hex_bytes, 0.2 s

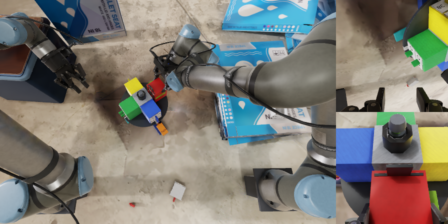R -38 775 411, -45 83 -32, -58 0 81, 73. L -375 683 349, 52 70 -49, 86 -40 33, 45. Camera 945, 1 94 33, 100 -1 0

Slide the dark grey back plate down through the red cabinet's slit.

81680180C800800800A1E8008008008008008007B8
